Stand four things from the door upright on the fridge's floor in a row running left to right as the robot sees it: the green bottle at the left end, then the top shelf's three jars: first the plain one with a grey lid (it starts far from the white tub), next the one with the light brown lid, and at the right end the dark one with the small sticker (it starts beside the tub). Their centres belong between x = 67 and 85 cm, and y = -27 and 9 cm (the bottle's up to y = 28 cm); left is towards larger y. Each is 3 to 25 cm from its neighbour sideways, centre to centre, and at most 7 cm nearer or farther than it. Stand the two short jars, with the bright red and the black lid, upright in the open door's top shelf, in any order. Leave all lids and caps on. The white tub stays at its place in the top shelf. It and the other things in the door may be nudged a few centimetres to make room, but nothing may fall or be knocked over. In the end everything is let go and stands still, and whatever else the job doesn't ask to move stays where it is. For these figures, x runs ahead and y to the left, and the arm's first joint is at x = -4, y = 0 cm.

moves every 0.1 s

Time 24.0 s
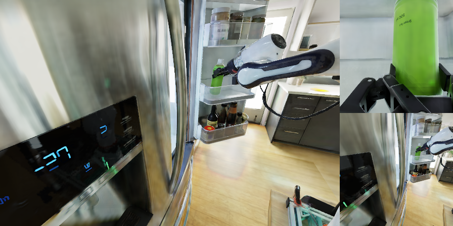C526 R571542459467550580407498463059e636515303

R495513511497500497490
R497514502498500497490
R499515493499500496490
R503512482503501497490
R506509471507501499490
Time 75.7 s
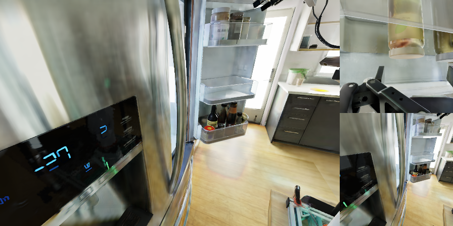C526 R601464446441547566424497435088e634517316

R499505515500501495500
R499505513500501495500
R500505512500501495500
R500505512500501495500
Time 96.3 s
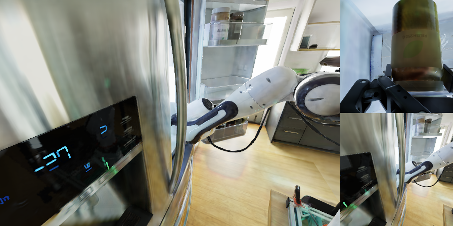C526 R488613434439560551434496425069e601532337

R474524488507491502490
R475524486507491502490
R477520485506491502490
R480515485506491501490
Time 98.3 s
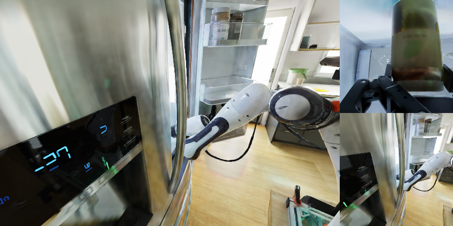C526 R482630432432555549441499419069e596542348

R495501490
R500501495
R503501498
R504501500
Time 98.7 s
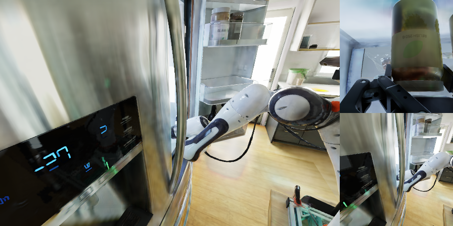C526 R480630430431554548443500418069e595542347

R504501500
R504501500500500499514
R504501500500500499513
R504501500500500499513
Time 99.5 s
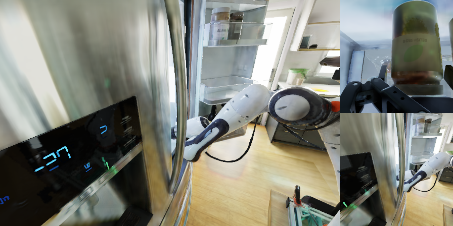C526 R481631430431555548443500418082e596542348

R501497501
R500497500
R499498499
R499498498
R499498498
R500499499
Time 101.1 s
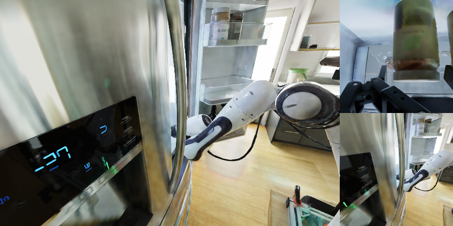C526 R484626428434556549441500420082e597537342

R525472474487505485500
R523477479485505481500
R529478484485509484483
R533476485487514488483
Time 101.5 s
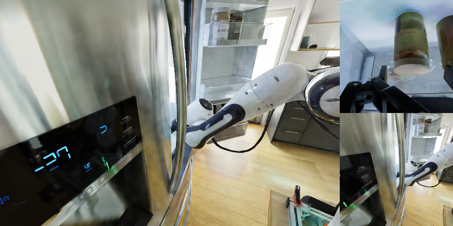C526 R492618422448573544436501423075e602527328

R527481488490513492484
R532485489494513495500
R536488490497512498500
R542488492499512499500
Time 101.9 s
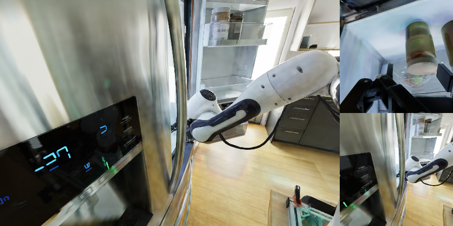C526 R503614420458578546426500433065e607522320

R533490492499509499500
R534488491500508500500
R535487491500508501500
R540486492501510501500
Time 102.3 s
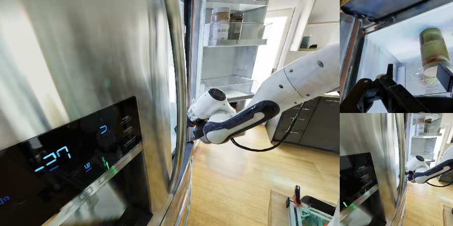C526 R515612420463578551420500441065e614519316

R531488493501508501500
R533487494501508501500
R536487496502508501500
R543487499503509501500
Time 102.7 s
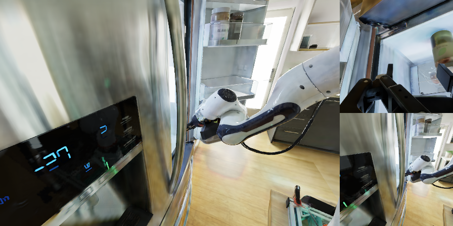C526 R526610418466576555415500448065e622517312

R535488501502507501500
R537488501503507501500
R538487501503508501500
R542487502504509502500
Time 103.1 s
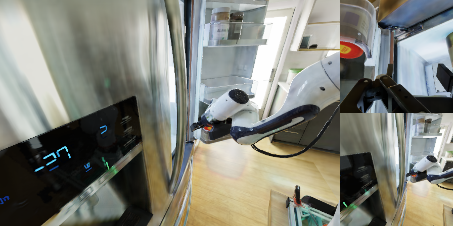C526 R538609418470575559411500455065e629515308

R533488502503507501500
R534487503503507501500
R536487504504507502500
R541488506504509502500
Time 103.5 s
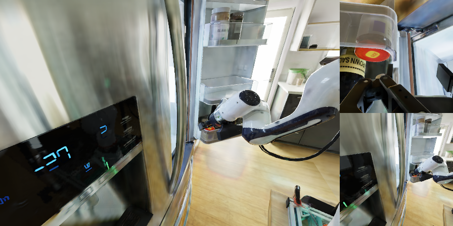C526 R550608419474573563407500462065e634515303

R533489505504507501500
R533488505504507502500
R534488507504507502500
R540489509505508502500
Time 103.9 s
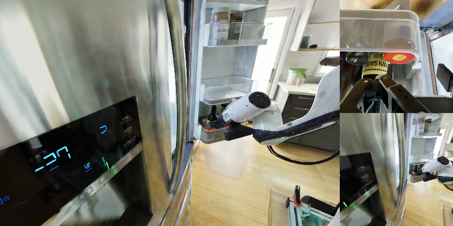C526 R562608420480571567405501470065e637515298

R531489508504506502500
R531489510504505502500
R531489513504505502500
R533490515505506502500
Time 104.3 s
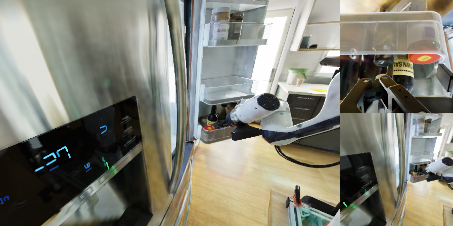C526 R574608423484569570403501477065e638515295

R528490515504505502500
R519494517503504502500
R510496519503502502500
R503498521503501502500
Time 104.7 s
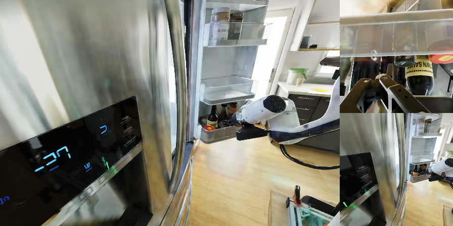C526 R582609425487568573402501482065e638515294

R500499523
R497500526
R494500527
R493500527
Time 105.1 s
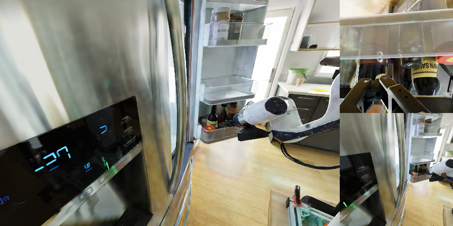C526 R584610427488567573401501483065e637515296

R493500527501499501500
R493500527
R493499525
R492497523
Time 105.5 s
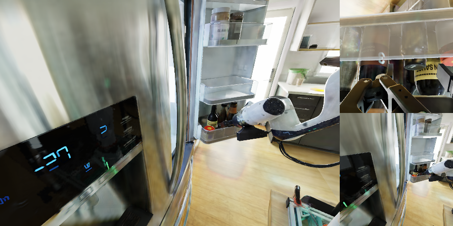C526 R585612429488567574401501483065e635515299

R491496520
R491495518
R491494517
R491494517
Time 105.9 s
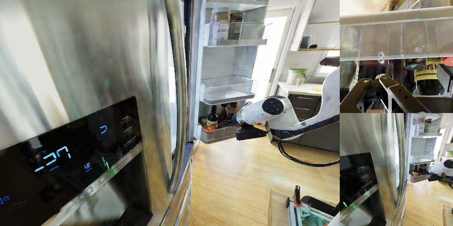C526 R585611431488567574401501483065e635515301

R492495516
R494497512
R497499507
R499499503
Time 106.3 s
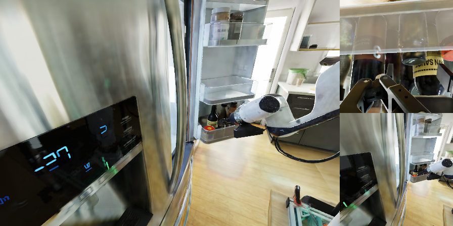C526 R583611434487566574402500482065e633515304

hold
R501498497
R501498497
R501498497
R501498497
R501498497
R501498497
R501498497
R501498497
R501498497
R501498497
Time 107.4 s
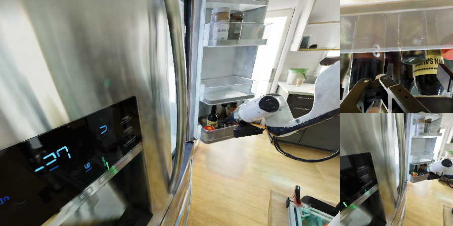C526 R583611435486566574402500482065e633515305

R501500497
R501501497
R501501498
hold
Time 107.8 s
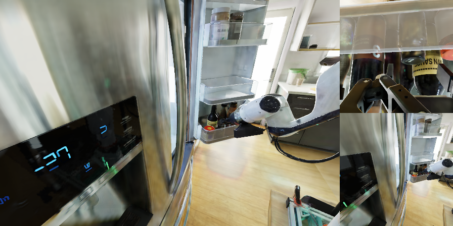C526 R583611434486566574402500482065e633515304

hold
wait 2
R498507508500500500494
R496513514500500500494
R496513516500500500494
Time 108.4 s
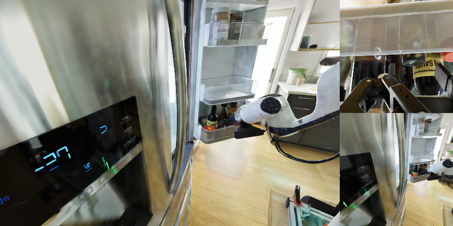C526 R583611433486566574402500482060e633515304

R493515522
R492517525
R491518525
R491517523
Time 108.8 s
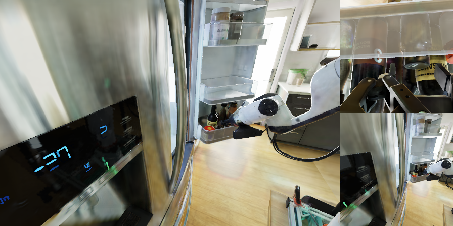C526 R583614437487565575402500483059e632515308

R491516521
R491514520
R492514519
R492514519
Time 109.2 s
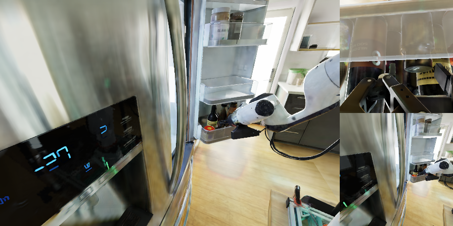C526 R583616439487565575401500483059e630516312

R492514518
R492513516
R492511513
R493510511
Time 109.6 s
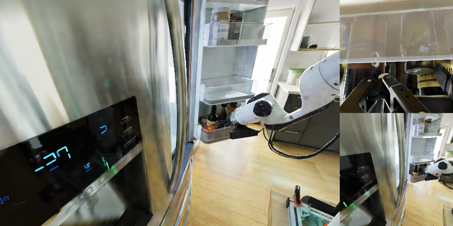C526 R582617441487565575401500483059e629516314

R494509510
R494508509
R494508509
R494508508
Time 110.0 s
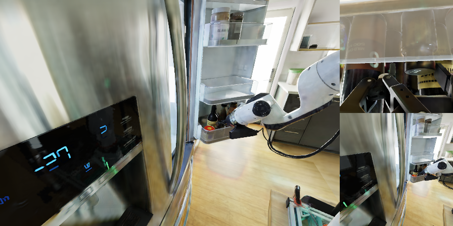C526 R582618442487565575402501483059e628517316

R495507506
R496505503
R498501501
R500498499
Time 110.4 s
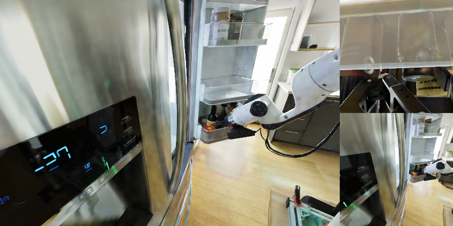C526 R580620444486566573402500482059e627518319

R501496498
R501496498
R501496499
R501496499
R501496499
R501496499
R501496499
R501496498
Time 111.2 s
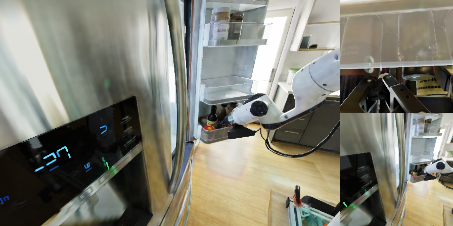C526 R580620444486566574402500482059e627518319

R501497498
R501499498
R501501498
R501502498
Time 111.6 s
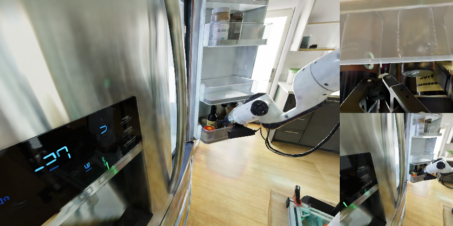C526 R580619444486566574402500482059e627517318

R501503498
R501503498
R501502498
R501502498
hold
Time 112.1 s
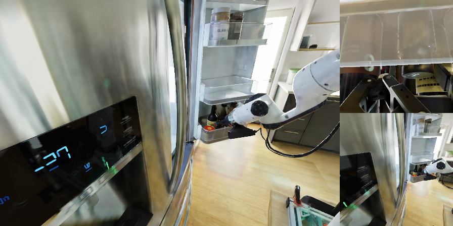C526 R580619444486566574402500482059e627517318

hold
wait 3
R501499500501500499484
R500499501501500499484
R500500500500499500484
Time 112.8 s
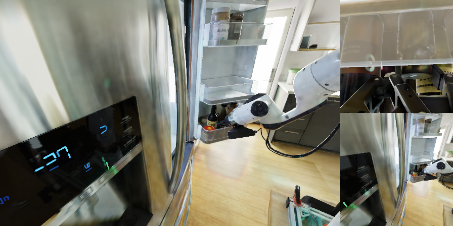C526 R581619443486566574402500482045e627517318

hold
hold
hold
hold
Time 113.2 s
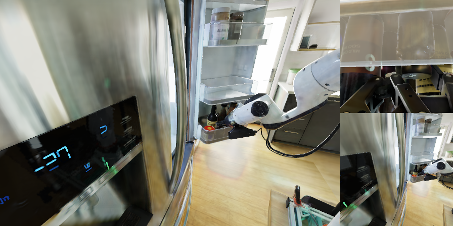C526 R581619443486566574402501481044e627517318

hold
hold
hold
hold
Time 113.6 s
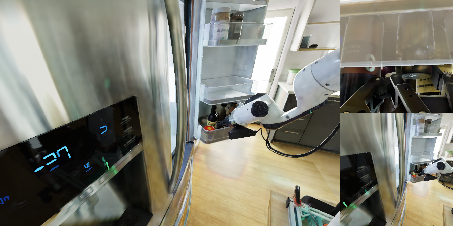C526 R581619443486566574402501481044e627517318

R499500501500500500460
R499500501500500500460
R499500501500500500460
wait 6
R500484502503500501490
R501468503505500501490
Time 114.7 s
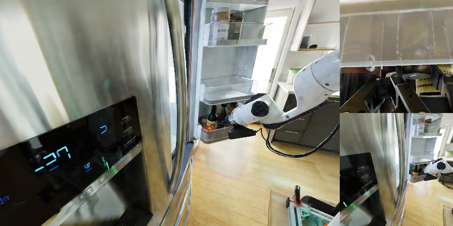C526 R581619443486566574402500481043e627517317

R502452503508500502490
R503440502510500502490
R503434500511500501490
R502432498511500501490
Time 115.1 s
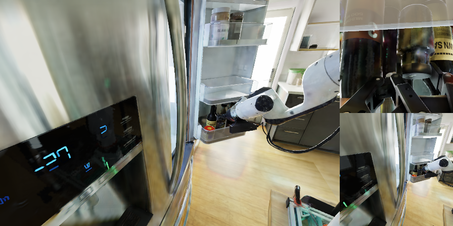C526 R581605445484559579402500481043e630516312

R506445482509500501490
R509459469506501500490
R512473462504501500490
R514482461
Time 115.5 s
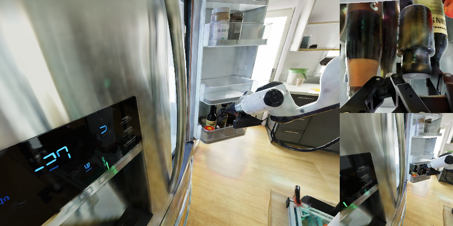C526 R581594440482554582402499479043e634515302

R515488465
R515491470501502498490
R513493475501502498490
R512493479501502498490
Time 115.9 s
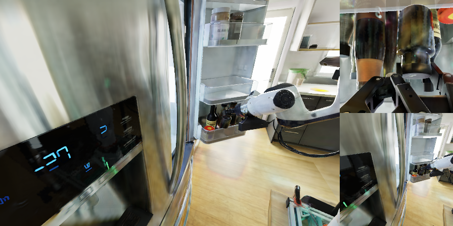C526 R584592433482554582402499479043e638515293

R511493482501503499490
R510493485502503499490
R510493486502502498490
R510493486502502498490
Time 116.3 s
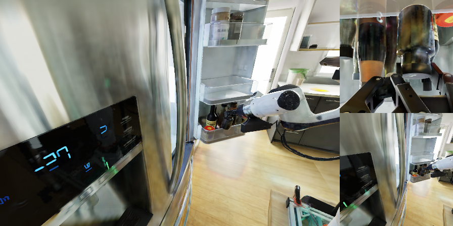C526 R585592429482554582402498479043e639516289

R510493488502502498490
R509493490502502498490
R508493493502503498490
R507493495501503498490
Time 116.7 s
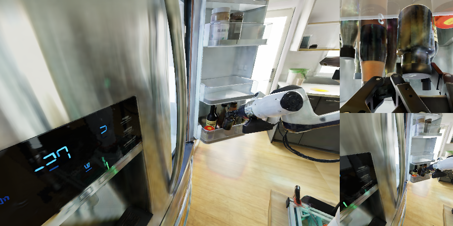C526 R585592427482554582402499479043e639516287

R507493496501503498490
R507494496502502498490
R507495496502502498490
R506496496
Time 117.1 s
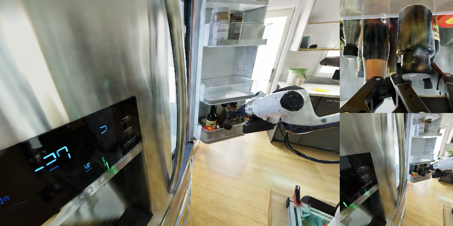C526 R586591427484554583402500481043e640516285

R503497498
R501498499
hold
R499501502
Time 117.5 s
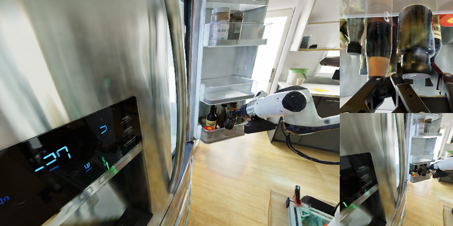C526 R587590426485553584402501481043e640517283

R499501502
R499501502
R499501502
R499502502
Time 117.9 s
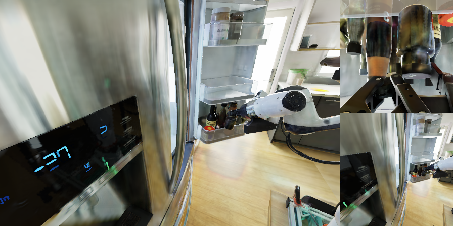C526 R587590426485553584402501482043e640517283

R499502502
R499502502
R499502502
R499502502
R499502502
R499502502
R499502502
R499501502
R499499502
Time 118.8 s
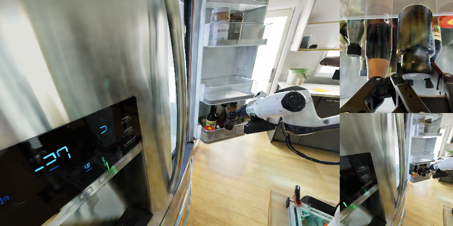C526 R587591426485553583402501482043e640517283

R499498502
R499497502
R499498502
R499499501
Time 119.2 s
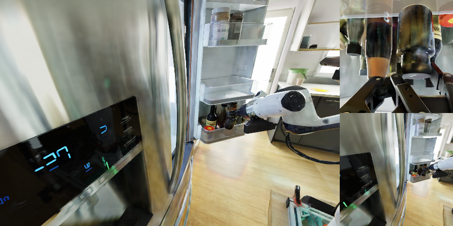C526 R587590426485553583402501482043e640517284

hold
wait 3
R511481490503506501490
R523462481507513502490
R531442473510519501490
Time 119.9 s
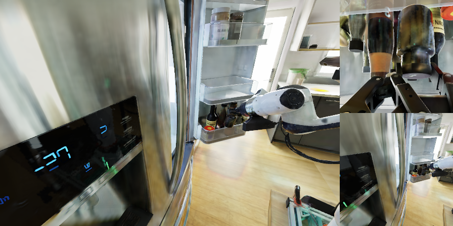C526 R588586428489551585401499488043e640517281

R538430462511522499490
R532447461509516498490
R530448460507515498490
R528449463505515498490
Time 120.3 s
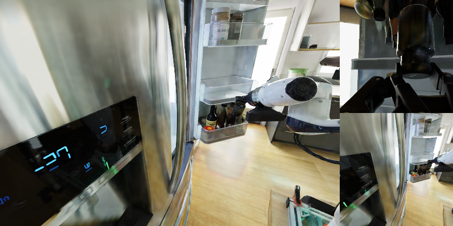C526 R596566421505542591400499505043e645524264

R525440469503515498490
R519432471502515498490e522521472
R515425476501513499490
R511424480500512499490
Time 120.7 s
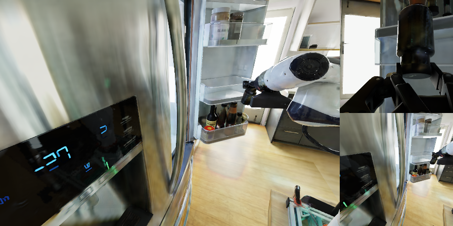C526 R601545415519538590402499521043e648528256

R508424485499510499490
R506426489497510499490
R503427493496508499490
R499428499494507499490
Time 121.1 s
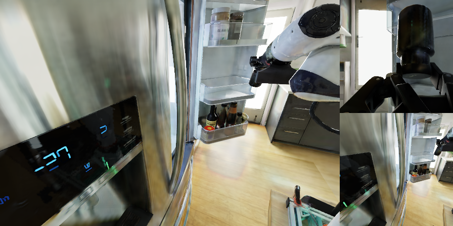C526 R604520411528536589405498531043e648528257

R496429505493505499490
R494429509492504500490
R493429513492502500490
R492429515492500500490
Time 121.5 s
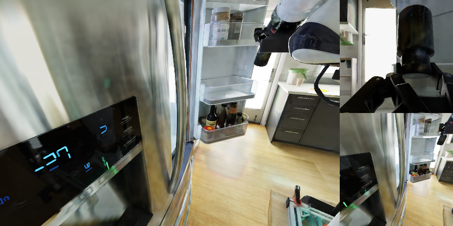C526 R604497411532538587407498536043e644523265

R493429517491498500490
R494429518491496501490
R496428521491493501490
R498428524492490501490
